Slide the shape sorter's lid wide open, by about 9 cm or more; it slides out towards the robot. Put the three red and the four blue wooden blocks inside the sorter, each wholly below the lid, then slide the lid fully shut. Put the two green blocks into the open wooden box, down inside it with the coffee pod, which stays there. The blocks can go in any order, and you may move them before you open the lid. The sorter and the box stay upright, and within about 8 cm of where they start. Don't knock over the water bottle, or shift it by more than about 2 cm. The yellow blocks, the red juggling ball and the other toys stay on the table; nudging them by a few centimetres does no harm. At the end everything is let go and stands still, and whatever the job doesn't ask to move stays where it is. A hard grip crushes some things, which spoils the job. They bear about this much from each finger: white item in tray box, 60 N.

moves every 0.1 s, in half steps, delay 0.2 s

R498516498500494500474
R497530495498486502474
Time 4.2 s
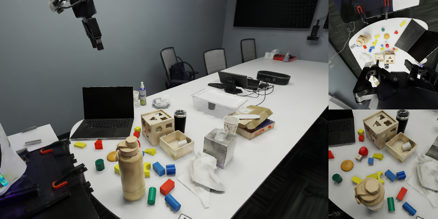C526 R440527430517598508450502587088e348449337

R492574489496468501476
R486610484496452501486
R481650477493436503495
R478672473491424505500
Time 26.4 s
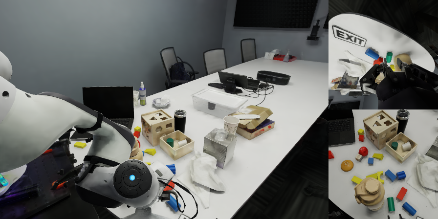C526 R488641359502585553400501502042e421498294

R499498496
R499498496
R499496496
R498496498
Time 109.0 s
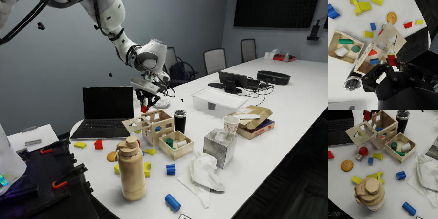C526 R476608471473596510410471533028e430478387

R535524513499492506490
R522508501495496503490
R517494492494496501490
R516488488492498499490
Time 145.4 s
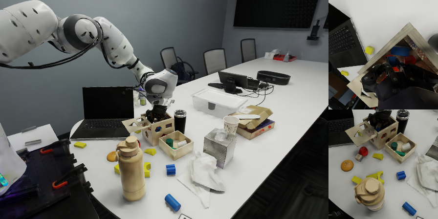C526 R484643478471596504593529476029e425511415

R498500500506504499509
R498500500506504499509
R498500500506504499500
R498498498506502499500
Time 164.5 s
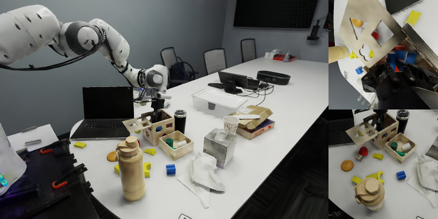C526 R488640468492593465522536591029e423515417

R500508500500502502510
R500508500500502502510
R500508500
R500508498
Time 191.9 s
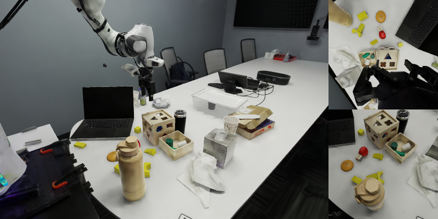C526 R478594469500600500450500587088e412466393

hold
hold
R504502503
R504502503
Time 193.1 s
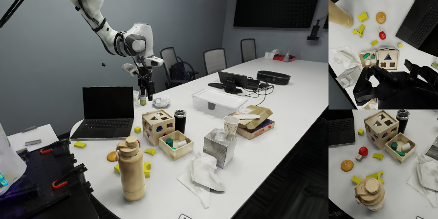C526 R478594468500600500450500587088e412465392

R501502504
R501502504
R501502504
R501502504
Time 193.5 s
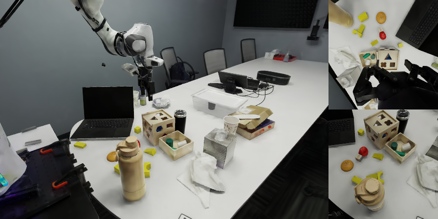C526 R478594468500600500450500587088e412465392

R504502503
R504502503
R504502503
R504502503
R502502502
R502504502
done
